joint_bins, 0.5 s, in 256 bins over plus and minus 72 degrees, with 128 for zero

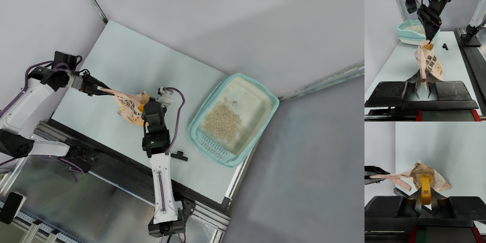R joints 35 103 94 -34 -9 37, 370 12 229, 51 54 -67, 20 -83 -52, 21. L joints 7 98 79 -50 83 74, 362 188 252, 17 -98 -11, -98 -16 -10, 11. Camera 313 -176 907, 11 4 -99, 44 -90 1

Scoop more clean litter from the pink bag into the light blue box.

128 128 128 128 128 128 0 128 127 127 132 128 125 0
